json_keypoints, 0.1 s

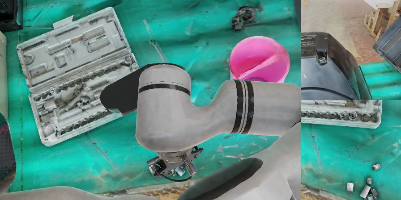R 178 -169 79, 6 2 -100, 37 -93 0, 31. L 524 219 368, 81 -13 -57, -16 -99 0, 62. Camera -31 -198 850, 40 8 -91, -11 -99 -13
{"right": {"points": [171.5, -171.6, 198.4, 168.9, -145.0, 78.7, 187.5, -192.2, 78.5]}, "left": {"points": [427.0, 235.3, 436.7, 517.4, 178.9, 368.0, 530.8, 259.9, 368.1]}}

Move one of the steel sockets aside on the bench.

{"right": {"points": [148.7, -182.3, 177.9, 140.8, -157.6, 57.9, 159.6, -205.3, 57.8]}}
